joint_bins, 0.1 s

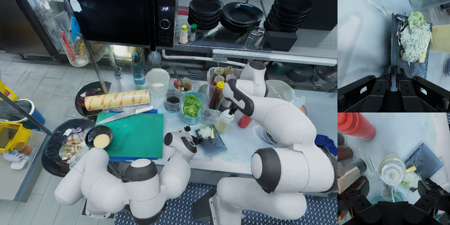R joints -1 -13 2 -134 1 121 65, 468 -343 285, 0 1 -100, -94 34 0, 84. L joints -115 54 53 -120 -141 148 -25, 340 -197 39, 31 -63 -71, 29 -65 70, 6. Camera -157 -13 1165, 53 3 -85, 10 -99 2

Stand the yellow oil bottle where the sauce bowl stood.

128 128 128 128 128 128 128 255 128 128 128 128 128 128 128 1
